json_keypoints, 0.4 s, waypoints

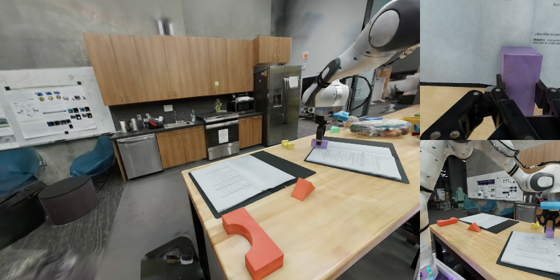R 469 -451 44, 2 -1 -100, -22 98 -2, 31. Camera 152 499 369, 81 -51 -30, -56 -82 -10
{"arm": {"points": [466.3, -449.2, 164.4, 474.6, -475.9, 45.0, 463.4, -425.9, 44.0]}}

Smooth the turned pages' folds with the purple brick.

{"arm": {"points": [485.2, -402.4, 204.6, 486.7, -411.9, 84.6, 483.4, -392.0, 84.7]}}
